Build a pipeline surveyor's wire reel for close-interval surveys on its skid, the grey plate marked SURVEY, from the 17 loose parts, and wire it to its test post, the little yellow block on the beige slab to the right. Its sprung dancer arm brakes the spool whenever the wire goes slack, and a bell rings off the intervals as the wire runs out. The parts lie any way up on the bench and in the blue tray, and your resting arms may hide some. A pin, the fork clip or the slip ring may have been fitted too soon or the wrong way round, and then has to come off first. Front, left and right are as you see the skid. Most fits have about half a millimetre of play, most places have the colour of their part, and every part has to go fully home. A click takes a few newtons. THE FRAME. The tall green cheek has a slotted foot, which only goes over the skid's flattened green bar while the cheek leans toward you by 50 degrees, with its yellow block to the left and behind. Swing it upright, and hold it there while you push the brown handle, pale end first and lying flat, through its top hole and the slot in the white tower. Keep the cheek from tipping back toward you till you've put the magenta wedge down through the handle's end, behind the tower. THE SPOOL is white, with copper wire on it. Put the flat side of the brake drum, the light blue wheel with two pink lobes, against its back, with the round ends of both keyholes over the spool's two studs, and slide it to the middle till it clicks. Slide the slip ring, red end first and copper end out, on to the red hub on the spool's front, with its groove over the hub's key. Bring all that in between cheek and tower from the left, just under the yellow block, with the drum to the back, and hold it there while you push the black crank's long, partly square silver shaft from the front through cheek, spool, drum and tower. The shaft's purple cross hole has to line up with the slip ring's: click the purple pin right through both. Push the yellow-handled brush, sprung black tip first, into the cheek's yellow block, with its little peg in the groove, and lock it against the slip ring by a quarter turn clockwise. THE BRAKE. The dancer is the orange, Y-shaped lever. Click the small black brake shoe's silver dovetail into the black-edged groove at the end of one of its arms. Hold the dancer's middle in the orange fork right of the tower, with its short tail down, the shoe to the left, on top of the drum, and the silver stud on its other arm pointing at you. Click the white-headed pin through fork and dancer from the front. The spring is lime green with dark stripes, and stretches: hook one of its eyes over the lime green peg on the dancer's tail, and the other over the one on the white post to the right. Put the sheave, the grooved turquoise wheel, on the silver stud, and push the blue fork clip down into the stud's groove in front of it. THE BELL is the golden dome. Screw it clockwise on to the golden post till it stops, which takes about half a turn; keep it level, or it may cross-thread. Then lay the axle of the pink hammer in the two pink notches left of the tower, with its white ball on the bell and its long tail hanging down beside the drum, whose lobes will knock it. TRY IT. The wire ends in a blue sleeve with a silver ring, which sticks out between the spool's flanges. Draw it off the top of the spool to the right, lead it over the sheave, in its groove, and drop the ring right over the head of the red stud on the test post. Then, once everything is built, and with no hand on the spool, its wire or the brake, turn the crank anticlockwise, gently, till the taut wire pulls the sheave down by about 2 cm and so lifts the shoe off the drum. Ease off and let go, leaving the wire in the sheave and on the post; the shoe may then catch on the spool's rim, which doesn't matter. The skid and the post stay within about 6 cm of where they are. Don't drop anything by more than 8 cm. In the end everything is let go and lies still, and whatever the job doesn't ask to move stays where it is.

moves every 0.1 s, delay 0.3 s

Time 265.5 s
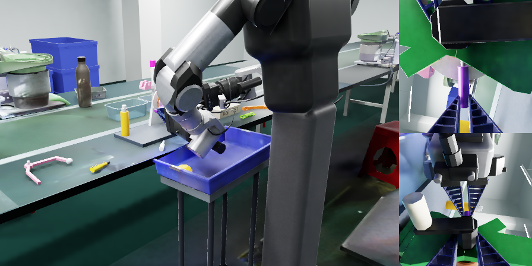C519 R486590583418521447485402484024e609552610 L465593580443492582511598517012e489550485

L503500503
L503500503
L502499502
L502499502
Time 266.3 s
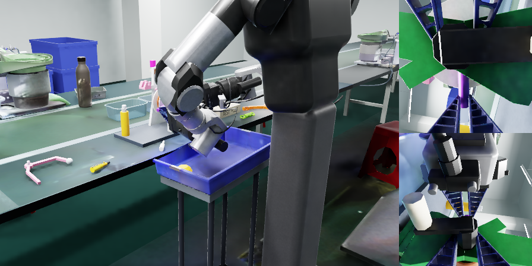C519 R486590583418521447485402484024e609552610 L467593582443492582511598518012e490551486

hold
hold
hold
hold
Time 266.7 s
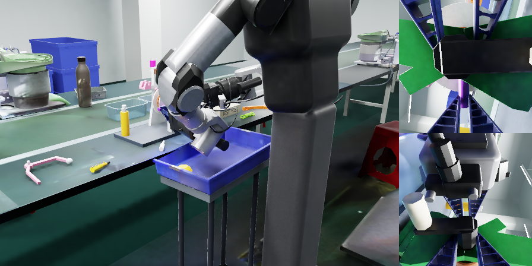C519 R486590583418521447485402484024e609552610 L467592583443492582511598518012e490551487

L501500501
L502500501
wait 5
L502500502
L502500502
L502500502
L502500502
L502500502
L502500502
L502500502
L502500502
L502500502
L502500502
L502500502
L502500502
L502500502
L502500502
L502500502
R499500501500500500517 L502500502500500500514
R499500501500500500517 L502500502500500500511
R500500501500500500514 L501500501500500500508
L497501497
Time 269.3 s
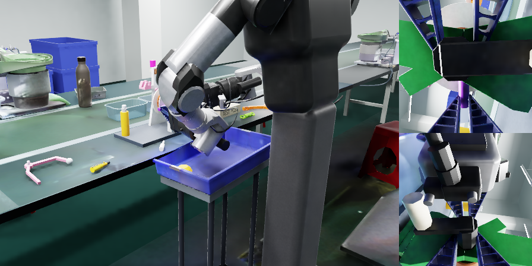C519 R486590584418521447485402484025e609552610 L468592583442492581511598518013e490552487

L497501498
L498500498
L498500499
R503499501 L501501497
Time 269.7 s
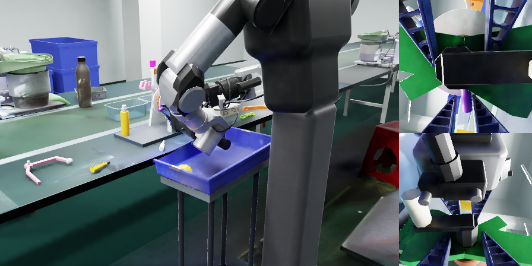C519 R485590584417521448485402484039e609552610 L469592584443492581511598518022e490552487

R504499502 L503501495
R505499503 L504501495
R504499502 L504501496
R504500502 L503501496
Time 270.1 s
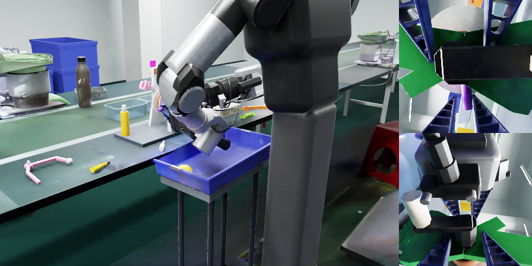C519 R486590584418521447485402484039e609552610 L468592583442492581511598518022e491552487

R504500502 L503501496
R504500503 L503501496
R503499503 L504501496
R503499502 L503501496
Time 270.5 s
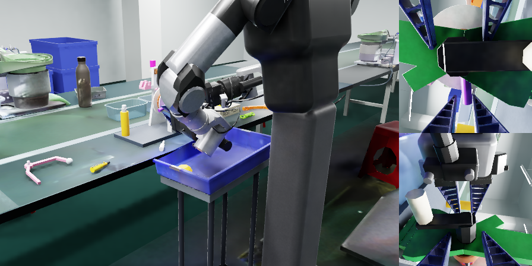C519 R488589585418521447485402484039e611552610 L469592581442492581511598518022e491552486

R503499502 L503500497
R503500502 L503500497
R503500502 L503501497
R503500502 L503501497
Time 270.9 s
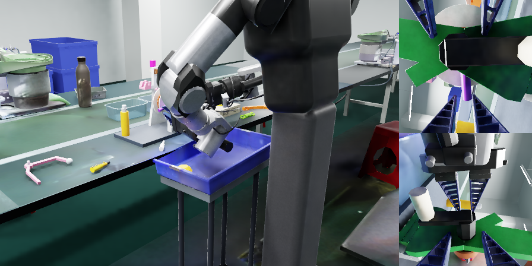C519 R489589586418521447485402484039e612552611 L470593580442492581511598518022e491552485

R503499502 L503501496
R503499502 L503501496
R503499502 L503501497
R502500501 L503500498
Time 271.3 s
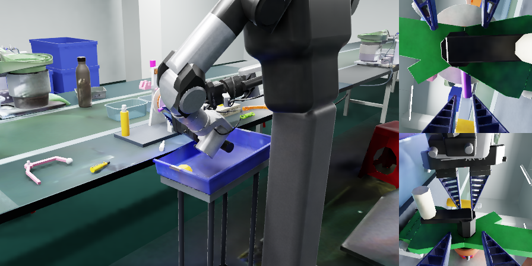C519 R490589586418521447485402484039e613551611 L470593579442492581511598518022e491552484

L502500499
hold
hold
R502500503499501499500e502500500
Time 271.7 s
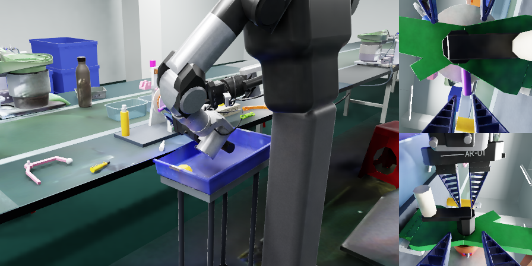C519 R491589587418521447485402484039e614551611 L471593578442492581511598518022e491552484

R505501510497504498500e507500499
R510501519494507497500e515499497
R517502528490511495500e522499496
R523502537487515494500e530497494
R531503543485517493500e535495492
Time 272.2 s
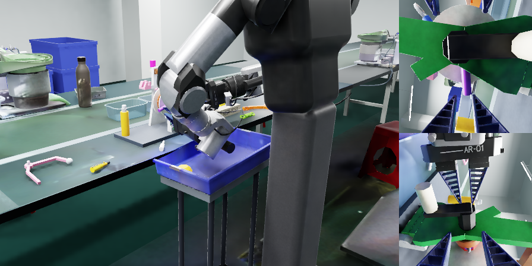C519 R492589589416521450483402488039e616551611 L471593578442492581511598518022e491552484

R538503548483519492500e540492490
R545502552482521491500e544487488
R552500552482522492500e546483487
R558497551482522492500e547477485
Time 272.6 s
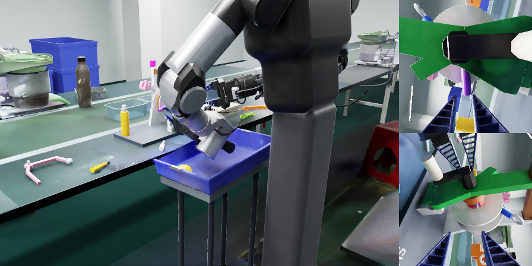C519 R505590608408521467473405517039e631548607 L471593578442492581511598518022e491552484

R562495547481522492500e546472484
R563490543482522493500e544467484
R562487536482521493500e541462485
R559484529483520493500e537457486
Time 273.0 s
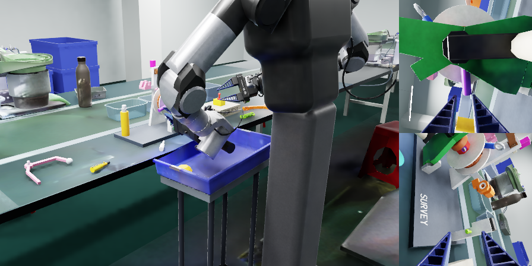C519 R525589627404525489472417548039e647541602 L471593578442492581511598518022e491552484

R553481521483518494500e531454488
R545479513483516495500e525452491
R538479507484514495500e520452493
R529481499484512496500e514453496
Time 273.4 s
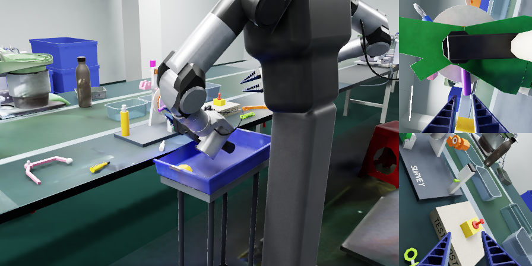C519 R553582642407536512486440578039e664522596 L471593578442492581511598518022e491552484

R521483493484510496500e509454499
R514486487484509496500e504457501
R508488483484508497500e501461503
R504491479484506498500e498465505
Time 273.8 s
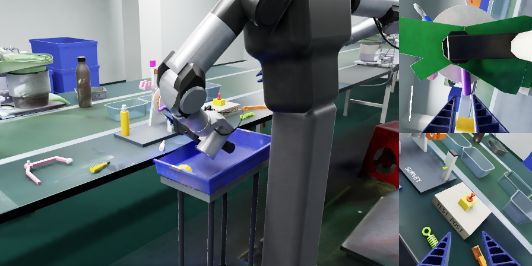C519 R565575643412544518499459591039e671506594 L471593578442492581511598518022e491552484

R501493478485505497500e496470506
R499496479487505497500e495475506
R497497480489504498500e494480506
R498498482490503499500e495485505
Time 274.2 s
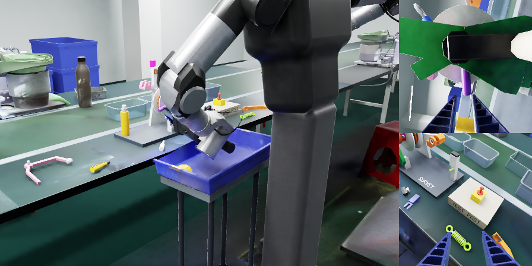C519 R568570636416552516508482598039e671490596 L471593578442492581511598518022e491552484

R498499487493502499500e496490504
R499500493496501499500e498494503
R500500497e499498501
hold
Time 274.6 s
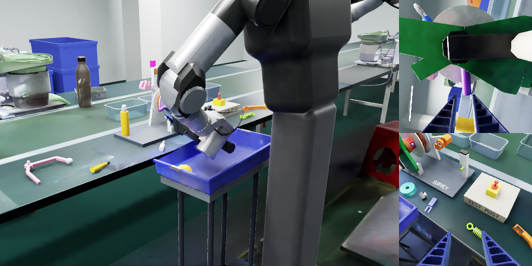C519 R567569628418556512514498599039e669482598 L471593578442492581511598518022e491552484

hold
hold
hold
L498501498e498499498
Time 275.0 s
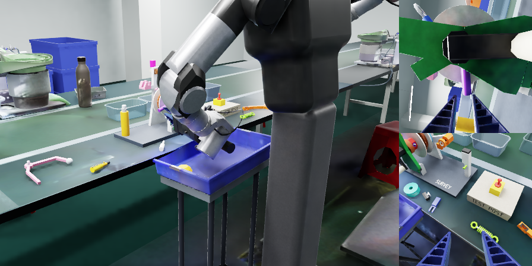C519 R567569627419557511514500599039e669481599 L471593578442492581511598518022e491552483

L491504494497500498500e494495493
L481507487494499496500e488488486
L473507480492497495500e484483480
L470507475490497493500e481477475
L468505471489498491500e479470471
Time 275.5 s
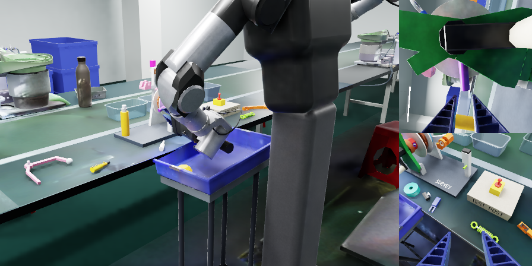C519 R567569627419557511514500599039e669481599 L469594576442495581513598515022e489550481

L469500467489499491500e479463469
L474496466489499490500e481458468
L480491466489499489500e484453468
L488485467490500488500e488448470
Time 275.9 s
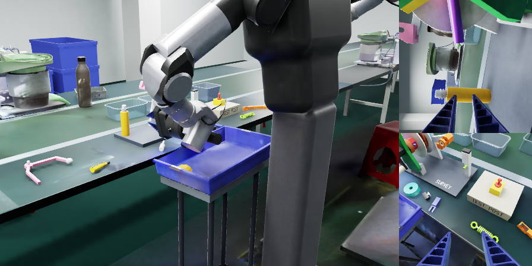C519 R567569627419557511514500599039e669481599 L454597562440517578524597498022e481537469

L497482469491502488500e492445472
L506479473491503488500e496444476
L513477477491503488500e501445480
L519476482493504489500e504448484
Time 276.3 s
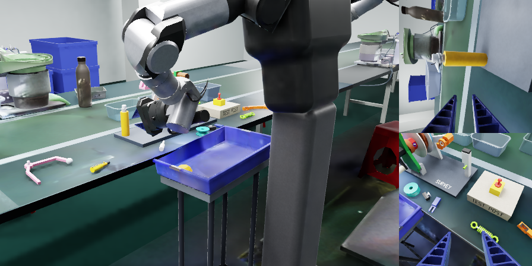C519 R567569627419557511514500599039e669481599 L448594549444537574538591484022e475519458

L523478485494504490500e507453488
L524481487495503491500e508459492
L524484491496503492500e508467495
L519488494497502494500e507476497
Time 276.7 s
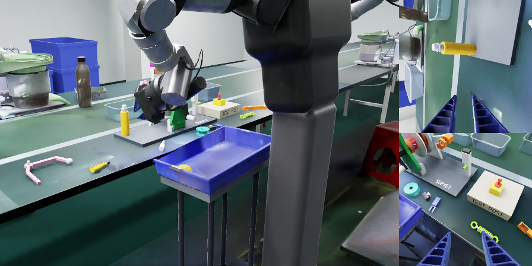C519 R567569627419557511514500599039e669481599 L455585537456556570552579469022e476495449

L511492498498502497500e504486498
L504496501e502495499
hold
hold
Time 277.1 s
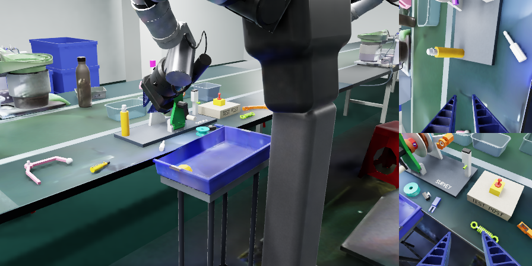C519 R567569627419557511514500599039e669481599 L462580534463563568558573463022e478484447

hold
hold
hold
hold
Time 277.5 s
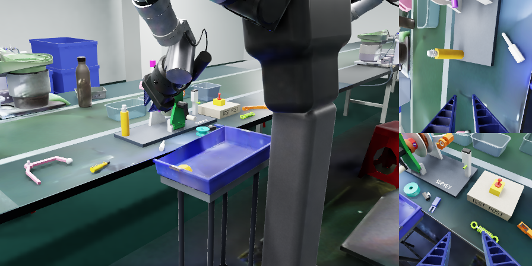C519 R567569627419557511514500599039e669481599 L463579534463563568558573463022e479483447

L501500502501500499500e500501500
L502502505502501498500e499502501
L502504509503502496500e498504501
L503507512504504494500e497505502
L504509515504505492500e496507503
L505512514503505490500e495508505
L505514514502506489500e494509506
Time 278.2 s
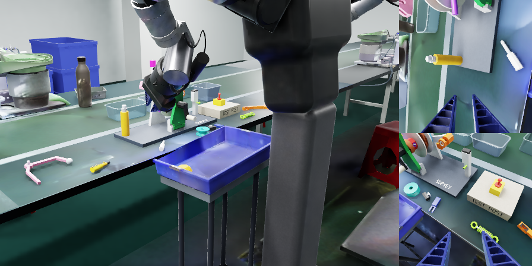C519 R567569627419557511514500599039e669481599 L464580538470562572561571464022e478485448

L506519511500507489500e493510508
L505522507497508488500e492510510
L503526501493507487500e492509511
L498528495490506488500e491509513
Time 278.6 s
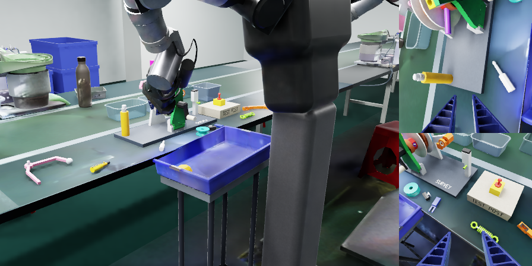C519 R567569627419557511514500599039e669481599 L468585544485563576568562461022e476488450

L495530489487505489500e491508515
L487530482483503491500e490506517
L481529476480500493500e490504518
L473526470478498496500e491504518
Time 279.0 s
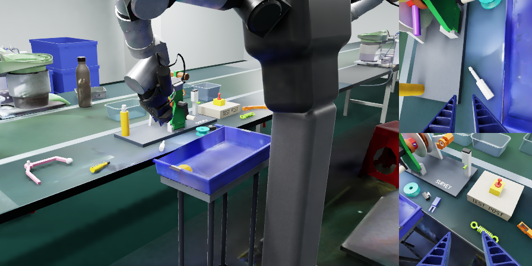C519 R567569627419557511514500599039e669481599 L470596543506572569574543448022e473492454

L467522466477496498500e492503519
L460516464476493501500e492501519
L456509463476491503500e493500519
L455502464478491505500e494499518
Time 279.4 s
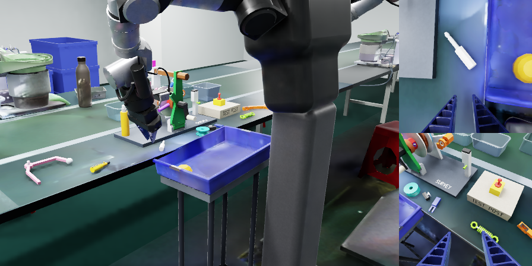C519 R567569627419557511514500599039e669481599 L463608532515588544578517440022e469494462

L455497465480490507500e495498516
L458492468482489508500e496497515
L462489473485490508500e496497513
L469488479488492507500e497498511
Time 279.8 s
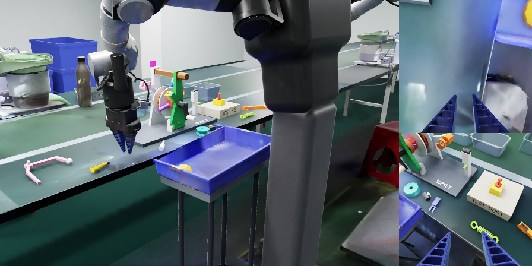C519 R567569627419557511514500599039e669481599 L446611517507599514585501447022e466494469

L477490484491494505500e498499508
L486494491495496503500e499499505
L494498496498498502500e499500502
L498500498
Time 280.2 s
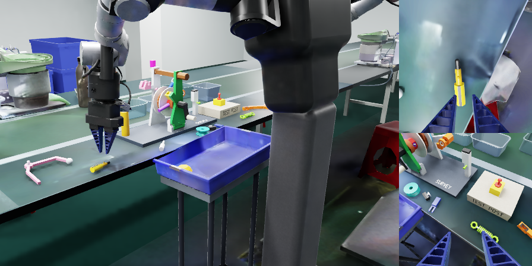C519 R567569627419557511514500599039e669481599 L431606506496600492591500460022e464493474

hold
hold
hold
L500506499500500500506
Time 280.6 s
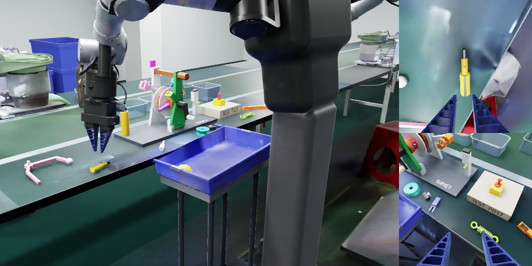C519 R567569627419557511514500599039e669481599 L429606505495599490592501461022e464493475

L500511498500500500506
L499513498500500500506
L499512497
L499512498
L499513498e500514499
L499513498e501514499
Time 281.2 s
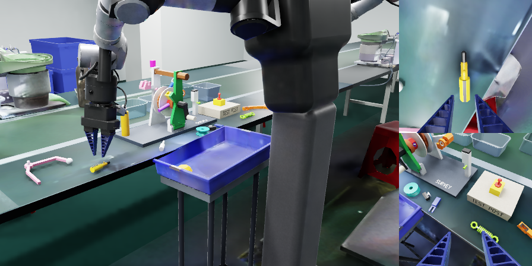C519 R567569627419557511514500599039e669481599 L429609504495599491592501461029e464495476

L500512499
L498512499
L498512499
L499507499499500500469
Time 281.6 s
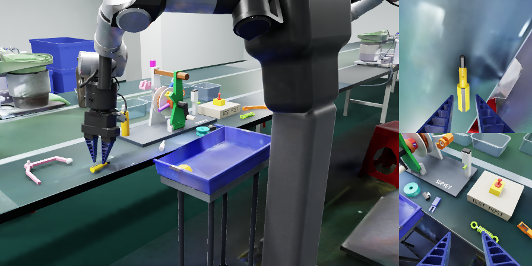C519 R567569627419557511514500599039e669481599 L429615504495599490592501461030e464500476

L499502499499500500469
L499500499500500500483
L500500499500500500485
L500501500500500500485
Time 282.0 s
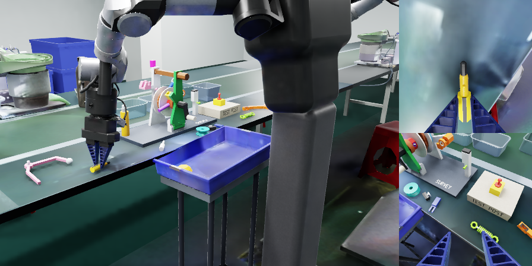C519 R567569627419557511514500599039e669481599 L429618504495599490592501461016e464502478

L500501500500500500485
L500494500
L500488500
L500485500
L500487502
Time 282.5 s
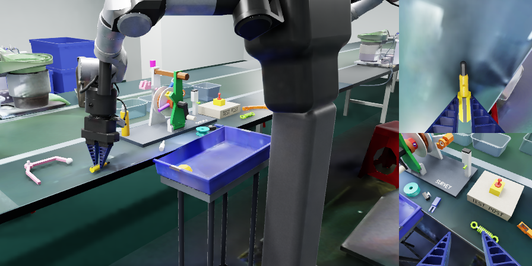C519 R567569627419557511514500599039e669481599 L429618503495599490592501461016e464502477

L500486502
L500485502
L500485502
L500486503
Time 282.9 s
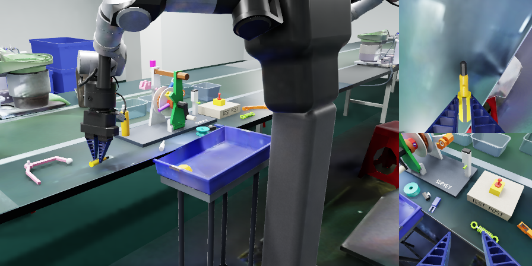C519 R567569627419557511514500599039e669481599 L429612503495599489592500461016e464498475

L500492502
L500497502
hold
hold
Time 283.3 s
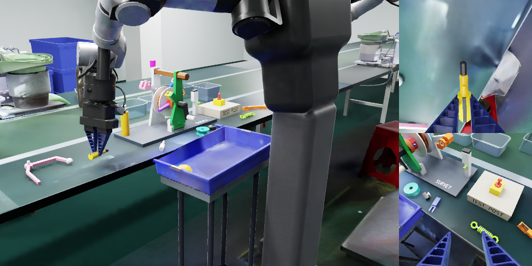C519 R567569627419557511514500599039e669481599 L429607503495599490592501461016e464495474

hold
R502501501e502502497
R509504500501501501500e507508487
R517510498501501503500e513518475
R519515491499502505500e516528465
R514519482498502508500e514539457
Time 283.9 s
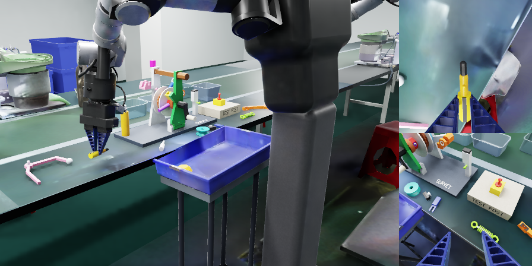C519 R568570627418557512514499599039e670484595 L429607503495599490592501461016e464495474

R502520468497499512500e510550453
R486518455496497517500e502558452
R469511445495496521500e492561454
R455501440495494524500e484561459
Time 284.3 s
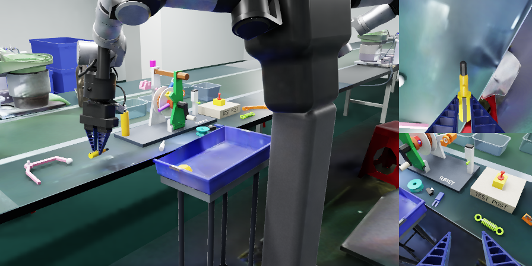C519 R574577619412547511514503599039e674498579 L429607503495599490592501461016e464495474

R448490440497493525500e477556466
R449483446498494523500e475547473
R459481457498495519500e478535481
R475486474499496512500e485521490
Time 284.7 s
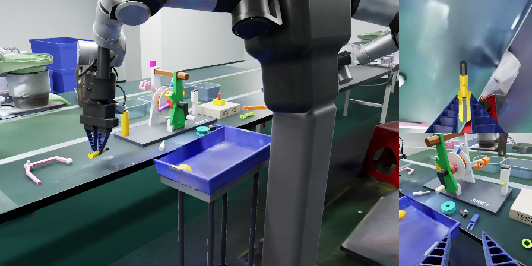C519 R560578598402520503505510599039e671519563 L429607503495599490592501461016e464495474

R490495490499498504500e494509497
R498500498
hold
hold
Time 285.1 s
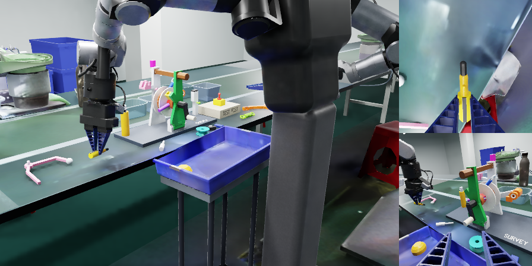C519 R546572583400498496496512599039e664532556 L429607503495599490592501461016e464495474

hold
L510499507503500498490e501499495
L534494523511501491490e504496484
L558483540519502485490e508491474
L564469547522504485490e511487470
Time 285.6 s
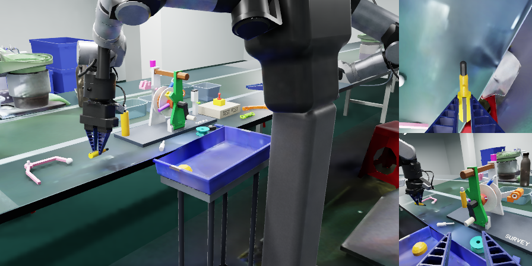C519 R546572583400498496496512599039e664532556 L429607504495599491592501461016e465494472

L557463543520505488490e512486473
L538472527513504493490e509490483
L516489510505502497490e504496493
L504499501
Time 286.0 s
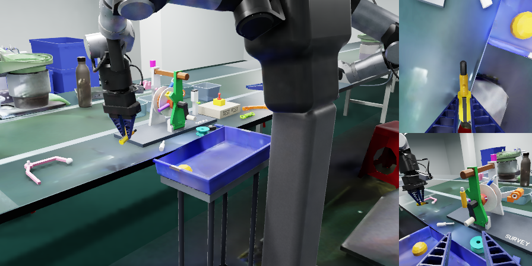C519 R546572583400498496496512599039e664532556 L454595522517597520590493457016e468491463

hold
hold
hold
L511504509503503498490e499505502
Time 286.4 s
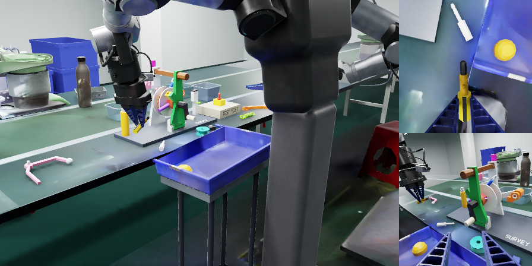C519 R546572583400498496496512599039e664532556 L458592525519595524589493455016e469490461

L543511533510509491490e495518508
L586514560519515482490e492537515
L619506577527518474490e495554518
L634486583533515470490e502566518
L628463580536507469490e513571513
L606443571535499470490e523569507
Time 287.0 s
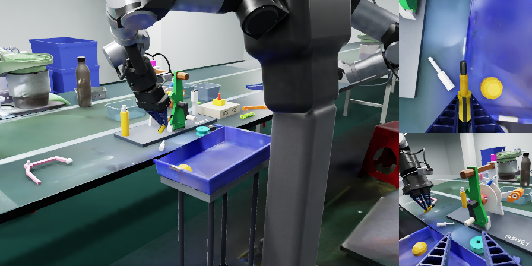C519 R546572583400498496496512599039e664532556 L483596543541583537579489439016e468500464

L574437558530493474490e529561503
L543444543522491481490e528546500
L519464525512493488490e519527499
L505485510505496495490e508510499
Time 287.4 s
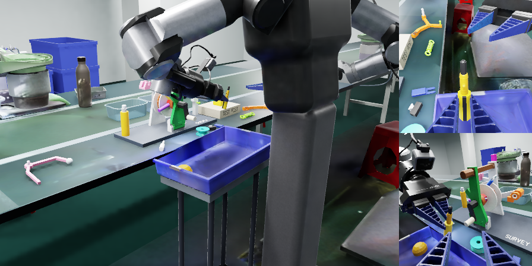C519 R546572583400498496496512599039e664532556 L531578575570532564569493428016e473527470

L500498502
hold
hold
hold
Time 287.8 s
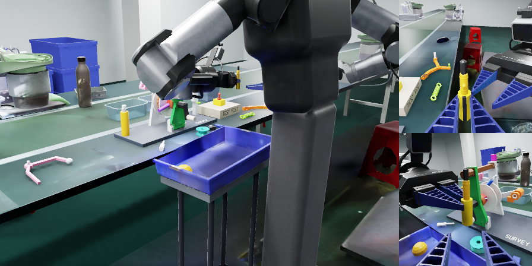C519 R546572583400498496496512599039e664532556 L538566584567510573574493433016e480538470

R495500501500500500495
R490499501500500500495
R493498500
R493498499
R492499500
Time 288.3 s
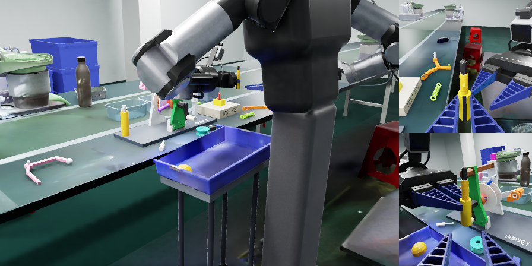C519 R544572583400498496496512599036e663533556 L539566584567510574574493433016e480538470

R492498500
R493499500
R493499499
R493498499
